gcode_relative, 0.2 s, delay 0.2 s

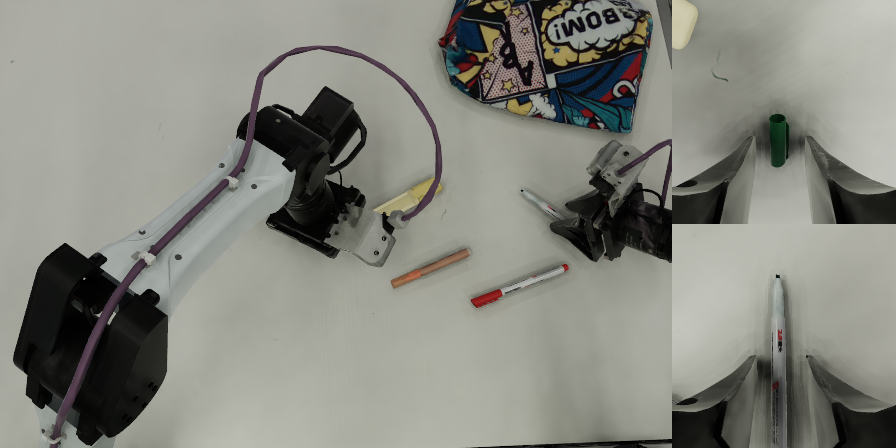R 345 -324 19, 54 61 -58, 74 -67 -1, 34. L 354 36 15, -14 -20 -97, -86 51 1, 33. Camera 143 0 758, 27 -1 -96, -4 -100 -1

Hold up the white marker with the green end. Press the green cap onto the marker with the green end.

T1 G91 G1 X-1.4 Y0.9 Z1.9 A0.4 B0.6 C-0.1 S0.0
T2 G91 G1 X-1.3 Y1.2 Z2.2 A0.3 B0.3 C-0.4 S0.0
